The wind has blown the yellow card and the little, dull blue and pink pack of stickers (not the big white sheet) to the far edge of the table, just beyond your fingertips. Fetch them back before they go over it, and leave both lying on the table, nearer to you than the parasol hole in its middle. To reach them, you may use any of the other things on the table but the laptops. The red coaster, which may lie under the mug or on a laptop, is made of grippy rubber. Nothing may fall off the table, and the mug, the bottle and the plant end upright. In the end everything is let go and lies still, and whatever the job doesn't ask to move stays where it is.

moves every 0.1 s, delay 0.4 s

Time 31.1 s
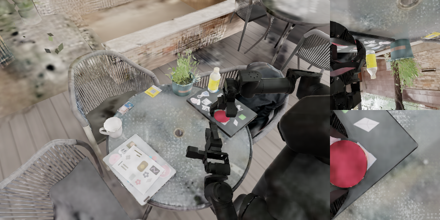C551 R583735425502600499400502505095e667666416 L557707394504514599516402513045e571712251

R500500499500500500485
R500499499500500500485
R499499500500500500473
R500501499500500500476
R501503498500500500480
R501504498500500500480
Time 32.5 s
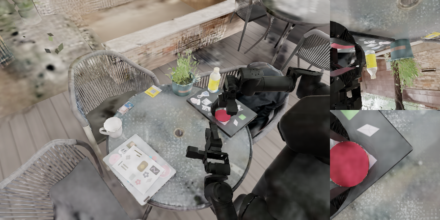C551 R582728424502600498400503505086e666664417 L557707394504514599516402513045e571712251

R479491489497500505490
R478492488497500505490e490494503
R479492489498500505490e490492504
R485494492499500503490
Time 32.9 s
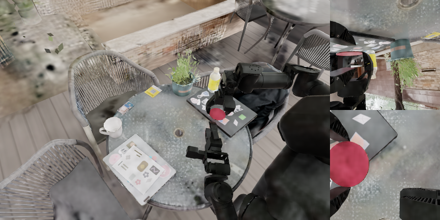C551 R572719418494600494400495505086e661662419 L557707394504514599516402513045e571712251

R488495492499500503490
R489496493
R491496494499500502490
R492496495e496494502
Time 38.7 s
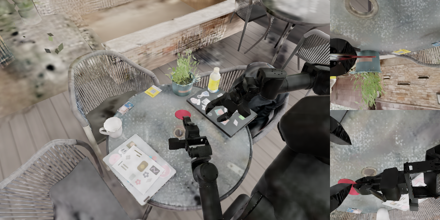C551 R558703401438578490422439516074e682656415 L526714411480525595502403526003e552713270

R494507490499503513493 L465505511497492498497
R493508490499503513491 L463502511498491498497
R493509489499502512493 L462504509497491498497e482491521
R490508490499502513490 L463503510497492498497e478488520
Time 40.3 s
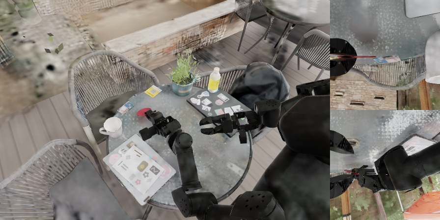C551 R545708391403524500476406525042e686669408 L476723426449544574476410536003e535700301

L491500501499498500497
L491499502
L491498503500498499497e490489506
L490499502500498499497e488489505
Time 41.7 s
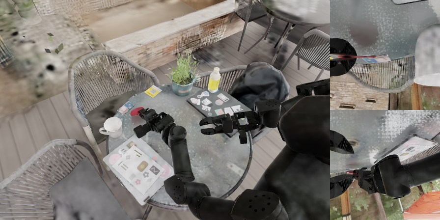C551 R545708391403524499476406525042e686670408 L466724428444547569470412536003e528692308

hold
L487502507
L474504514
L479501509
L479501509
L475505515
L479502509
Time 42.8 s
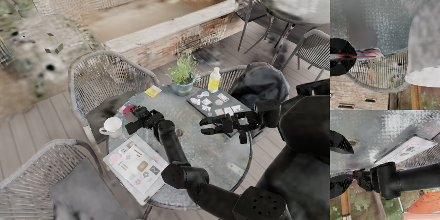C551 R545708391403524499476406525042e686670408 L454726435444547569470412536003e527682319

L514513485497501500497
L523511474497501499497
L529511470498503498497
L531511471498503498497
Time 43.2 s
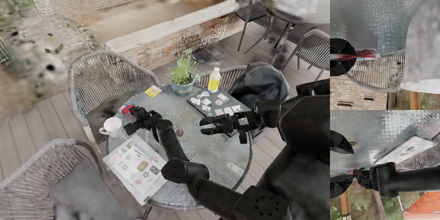C551 R545708391403524499476406525042e686670408 L453728436444545569471411534003e527680320

L526510475498502498497
L527510475499503498497
L527509472498503498497
L525509474498502499497
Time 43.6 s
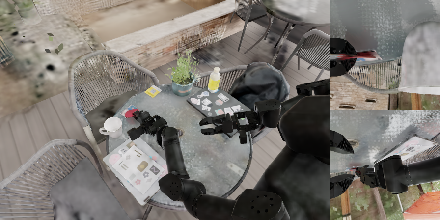C551 R545708391403524499476406525042e686670408 L459728427445546569472411536003e524689307

L526509475498502499497
L528509473498503498497
L525509475498502498497
L525509474498502498497
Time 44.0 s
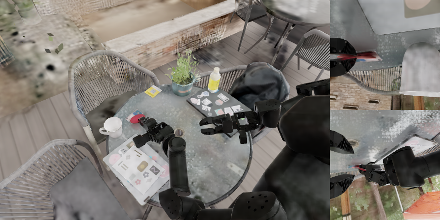C551 R545708391403524499476406525042e686670408 L468729417447547570472412538004e523696294

L528509472498503498497
L525509474498502499497
L526509475498502498497
L528509473498503498497
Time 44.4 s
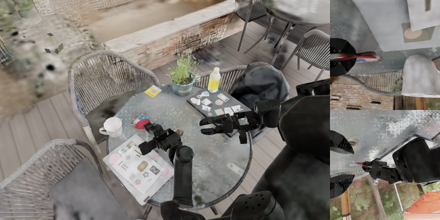C551 R545708391403524499476406525042e686670408 L477728407449548571473412539004e523699283

L519497481498502498497
L509485492
L493487510500499500497e503502512
L481494523501498501497e506504523
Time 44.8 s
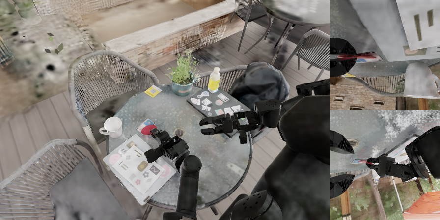C551 R545708391403524499476406525042e686670408 L486728398451548573473412540004e524701273

L486510515
L494514503
L502516497
L505515496
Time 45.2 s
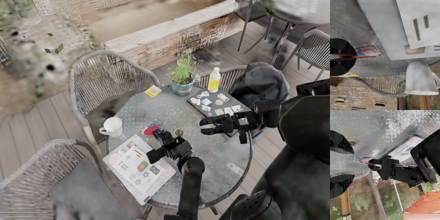C551 R545708391403524499476406525042e686670408 L487725397452550572472413541003e524701271

L515514485
L524512474497502498497
L530511469497504498497
L529509469497503498497
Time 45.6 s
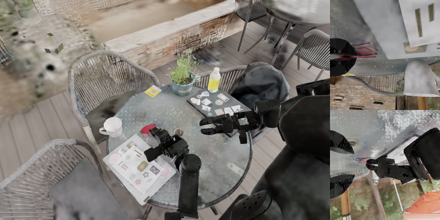C551 R545708391403524499476406525042e686670408 L484727400450548572473412539003e526702274

L527509473497502497497
L527508474497502497497e512503475
L528508472497503498497e514503473
L526509474497502498497
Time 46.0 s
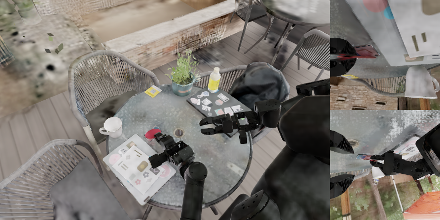C551 R545708391403524499476406525042e686670408 L491728391452548573474412541003e527703266

L525508473497502498497
L528508471497503497497
L526508473497503498497
L527508474497504498497
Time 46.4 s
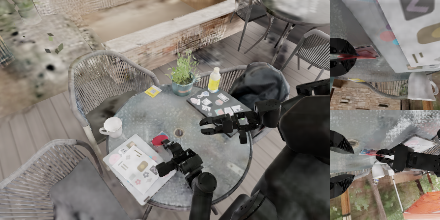C551 R545708391403524499476406525042e686670408 L500728381454550573474413543004e530703255

L529508472497505498497
L526508473497504498497
L527508473497505497497e507488471
L529507471497507497497e506484469
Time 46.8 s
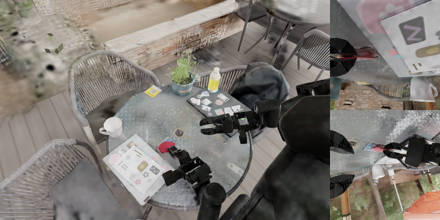C551 R545708391403524499476406525042e686670408 L509728371457551574475414545004e532701246

L526507473497506498497
L526508473496506498497
L528507471496507498497
L520492480497505498497
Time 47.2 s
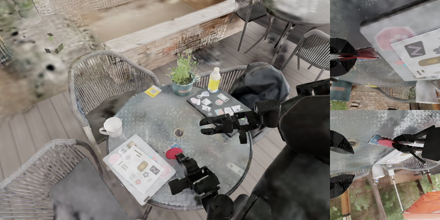C551 R545708391403524499476406525042e686670408 L518728362462552576477415547004e532696236

L510477491498502498497
L503476513504505497497
L501481530510508496497
L497484535512509496497e490498507
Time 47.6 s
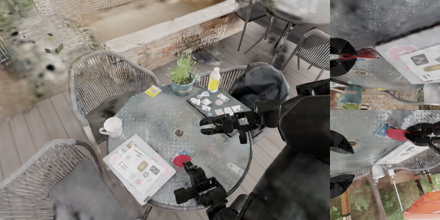C551 R545708391403524499476406525042e686670408 L527727352469555578481416551004e531688226

L497486535511510496497
L495490522507506499497
L495489523508506498497
L500490528509508496497
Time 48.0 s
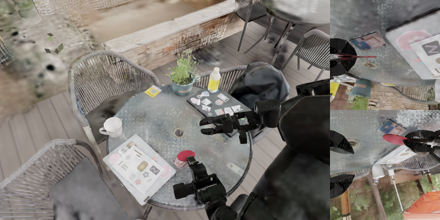C551 R545708391403524499476406525042e686670408 L530720358480551584479414547003e527685226

L495491522507505498497
L497492519506505498497
L499493519506505498497
L497493517506504498497
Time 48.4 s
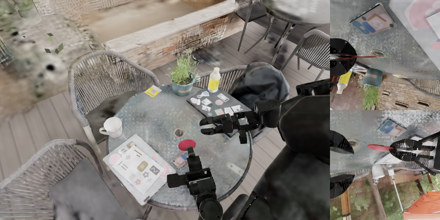C551 R545708391403524499476406525042e686670408 L530716369493540591479410538003e524685229

L499495514505504498497
L498496511503503499497
L499496509503502499497
L500496508503502499497
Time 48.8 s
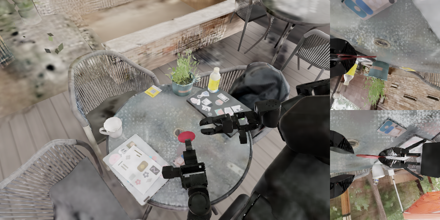C551 R545708391403524499476406525042e686670408 L530713377501532595478408531003e522687234

L500497508502503499497
L500497508502503499497
L500497507502502499497e503506506
L501498505e504506503
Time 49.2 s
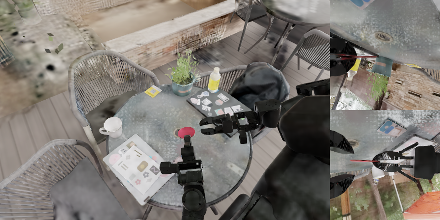C551 R545708391403524499476406525042e686670408 L529712381506527596478407528003e522689237

L500499502
hold
hold
hold
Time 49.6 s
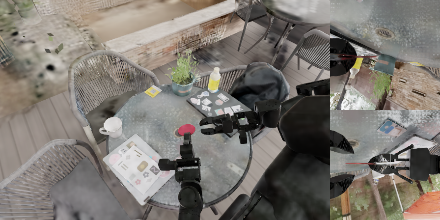C551 R545708391403524499476406525042e685670408 L530711384509525597477406526003e522690239

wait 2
R494501500500501501493
R488503500500501501493
R486504500500500500485
R487504502500500499488
R488502503501500500491
R491502502
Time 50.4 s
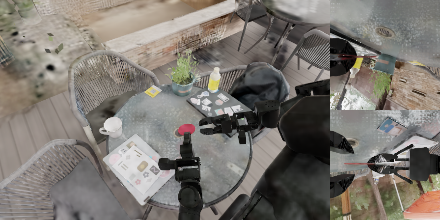C551 R544709391403523500477406525039e684671407 L530711385509524597477406526003e522691239

R493502502500500500492
R493502501500500500493
R493502501500500500494
R493501501
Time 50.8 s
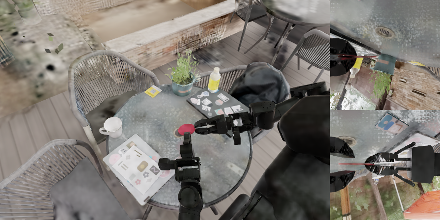C551 R539710391403523500477406525026e680675408 L530711385509524597477406526003e522691239

R495501501
R498500501500500500481
R499500501500500499481
R500500501500500499488
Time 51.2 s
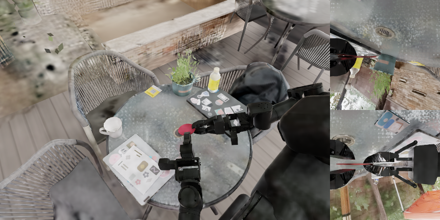C551 R536711392403523500477406525019e678676408 L530711385509524597477406526003e522691239

hold
hold
hold
hold
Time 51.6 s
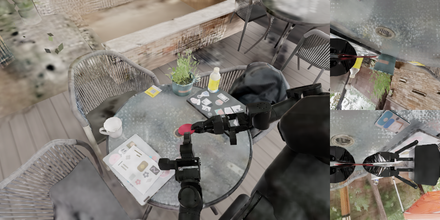C551 R535711392403524500477406525003e677677408 L530711385509524597477406526003e522691239

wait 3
L500500500501500500526
L500500500501500500526
L500501500500500500522
L500500500500500500509
hold
hold
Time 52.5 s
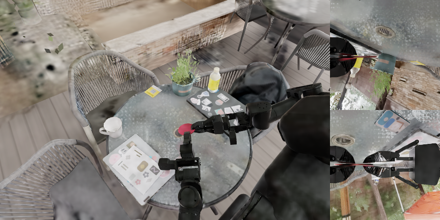C551 R535711392403524500477406525003e677677408 L530710385509524597477406525012e522691239

hold
hold
L499498491500500500505
L498496482500500500505
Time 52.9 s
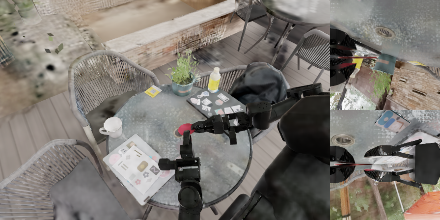C551 R535711392403524500477406525003e677677408 L530711384509524597477406526027e522691239

R495502508501502499498 L496494474499499501510
R491503516501505498498 L494492469499499501508
R486503526502508497498 L488491470499497502510
R484504530502509497498 L482493472499495503507
R483503532502509497498 L478493477498493503507
R484504532502509496497 L474494481497491504505e497474486
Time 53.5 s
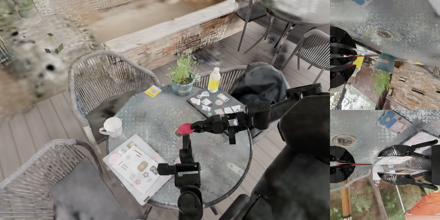C551 R534712394403526502476406525003e675677408 L528708377508524597477406525034e520683232

R483503532502509496498 L473492483498491505506e498478489
R483503532502509496498 L472492484498491505500
R483503532503510496498 L471493484498490505505
R483504533503510497498e475510496 L472493485498490505500
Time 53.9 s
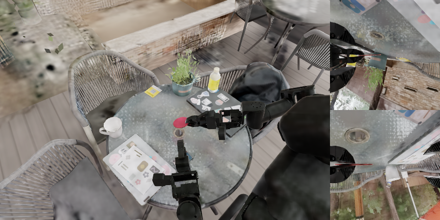C551 R529715406406531515474407526003e669680408 L519705367499526597479405525043e517669224

R483505530502509496498e475509496 L472493484498491505500
R484506533501510496498 L471492484498491505500
R483503533502510496498 L470493484498490505505e515507489
R484503533502510496498 L471493485498490505505e516511490
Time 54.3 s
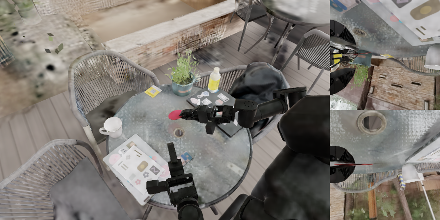C551 R522716419411536528472408527003e660683408 L507702360483527595483405524049e516661220

R483504531502509496498 L475493487499492504505
R484506531502509496498 L479493489499493503500
R484505532503510496498 L488497494499496502500
R485505530502509496498 L497498499
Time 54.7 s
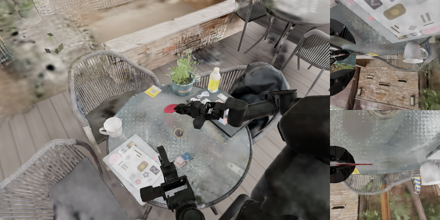C551 R516719432418540541470409529003e649685407 L495699354468528590487404525052e519660217

R490503518501505497498
R493503517501505497498
R492504516501505497498
R491502515501504498498
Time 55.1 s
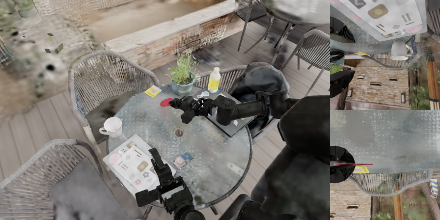C551 R510721445427543553469410531003e637685405 L488697351460528587489404526055e521662215

R493502513501504498498
R496502508501503499498
R496501505
R497501506501502499498
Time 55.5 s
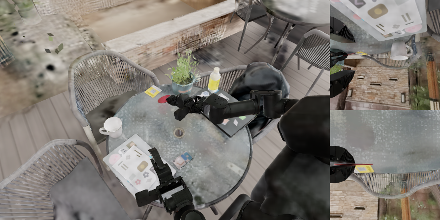C551 R506722452433545558468411532003e629683404 L488697351460528587489404526055e521662215

R496500507 Le504504499
R495500505501502499498 Le504505499
R497501507
R495500505500502499498
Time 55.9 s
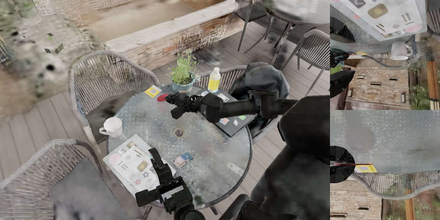C551 R505724456436546561468411533003e624682403 L488697351460528587489404526055e521662215

R498500504
R498499500
hold
hold
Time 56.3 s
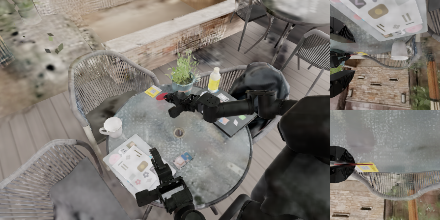C551 R503724458438546563467411533003e621682402 L488697351460528587489404526055e522663215

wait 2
R490503509
R480505519
R477504526
R479504529
R490510519
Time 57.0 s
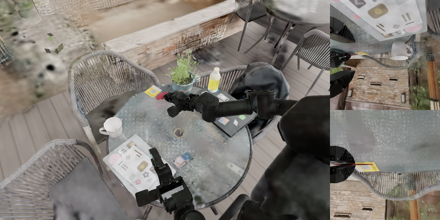C551 R502724459439547564467412533003e618680401 L488697351460528587489404526055e522663215

R501515509
R504516501
R505515496
R516513486498499498498
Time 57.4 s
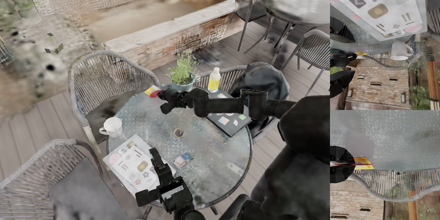C551 R493727467438547563467412533003e606676395 L488697351460528587489404526055e522663215

R526512475498497497498
R520511479498497498497
R518511475497497498497e527507514
R524510472497497497497e532506515
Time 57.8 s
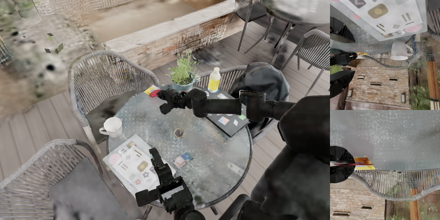C551 R493728468438545564468411532003e605675394 L488697351460528587489404526055e522663215

R526510471497496497497
R526511469497496497497
R527510469497497497497
R526511470497497497497
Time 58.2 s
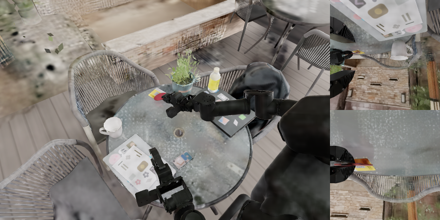C551 R502728460437546562466411532003e618680401 L488697351460528587489404526055e522663215

R527510470497496497497
R529511469497496496497
R527511470497497496497
R527511469497497497497
